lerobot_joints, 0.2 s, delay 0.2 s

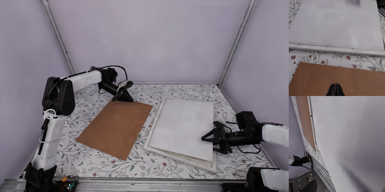R joints -3 64 23 -33 -55 20, 181 -268 75, 20 81 -56, -15 -54 -83, 55. L joints -20 134 118 -63 59 76, 405 96 140, -21 -83 -51, -97 24 1, 0. Camera -179 3 650, 77 2 -63, 2 -100 -2
{"right_j1.pos": -2.5, "right_j2.pos": 64.3, "right_j3.pos": 22.8, "right_j4.pos": -32.9, "right_j5.pos": -54.6, "right_j6.pos": 20.5, "right_grip.pos": 62, "left_j1.pos": -20.2, "left_j2.pos": 134.5, "left_j3.pos": 117.6, "left_j4.pos": -62.6, "left_j5.pos": 58.9, "left_j6.pos": 76.4, "left_grip.pos": 0}

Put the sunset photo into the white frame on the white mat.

{"right_j1.pos": 9.2, "right_j2.pos": 65.8, "right_j3.pos": 29.0, "right_j4.pos": -35.5, "right_j5.pos": -32.0, "right_j6.pos": 32.3, "right_grip.pos": 63, "left_j1.pos": -20.2, "left_j2.pos": 134.5, "left_j3.pos": 117.6, "left_j4.pos": -62.6, "left_j5.pos": 58.9, "left_j6.pos": 76.4, "left_grip.pos": 0}
